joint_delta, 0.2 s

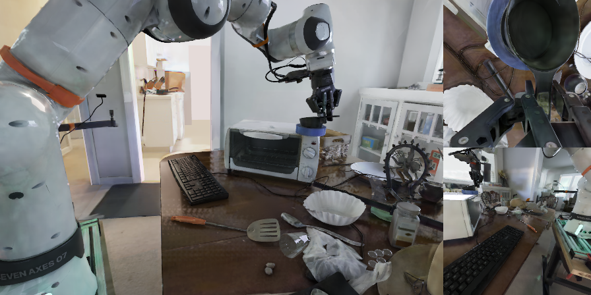R joints 3 41 5 -61 -12 114 108, 802 55 267, 20 -10 -97, 97 -13 22, 26. Camera 94 -431 393, 49 82 -28, 86 -51 0

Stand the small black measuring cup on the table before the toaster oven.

R503503501519499479499474
